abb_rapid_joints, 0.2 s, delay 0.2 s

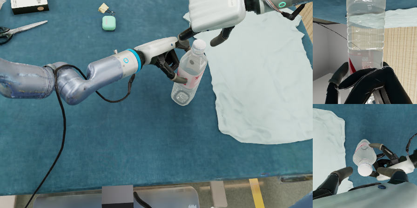R joints 68 -65 -7 -36 -140 88 41, 429 -184 241, 0 0 -100, -3 100 0, 48, tips -3 92 125, -14 134 145, -27 84 109, -35 82 78, -49 87 64. L joints -82 -111 -15 -46 76 31 -46, 433 -176 127, -41 -90 -13, 91 -41 0, 58, tips 26 82 128, 44 132 145, 49 71 97, 49 79 70, 61 81 55. Camera -3 2 722, 49 -13 -86, -8 -99 11
T_ROB_R: MoveAbsJ [68.2,-65.3,-7.4,-35.9,-140.4,87.8,41.0], vmax, fine, tool0;
T_ROB_R: g_MoveTo 47.7;
T_ROB_R: Set_thumb [-3.4,91.8,125.4];
T_ROB_R: Set_index [-13.7,133.8,144.6];
T_ROB_R: Set_middle [-27.2,84.0,108.6];
T_ROB_R: Set_ring [-35.4,82.5,77.9];
T_ROB_R: Set_little [-49.5,86.5,64.0];
T_ROB_L: MoveAbsJ [-81.8,-110.8,-14.9,-45.6,75.9,31.3,-46.2], vmax, fine, tool0;
T_ROB_L: g_MoveTo 58.3;
T_ROB_L: Set_thumb [25.8,82.0,128.4];
T_ROB_L: Set_index [43.8,131.8,144.7];
T_ROB_L: Set_middle [48.8,70.7,97.5];
T_ROB_L: Set_ring [49.4,79.3,70.1];
T_ROB_L: Set_little [60.5,81.5,54.8];

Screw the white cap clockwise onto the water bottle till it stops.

T_ROB_R: MoveAbsJ [67.6,-66.5,-7.4,-36.2,-140.2,86.8,39.8], vmax, fine, tool0;
T_ROB_R: g_MoveTo 43.3;
T_ROB_R: Set_thumb [-3.4,91.7,125.6];
T_ROB_R: Set_index [-13.7,133.9,144.6];
T_ROB_L: g_MoveTo 12.4;
T_ROB_L: Set_thumb [26.0,81.5,129.0];
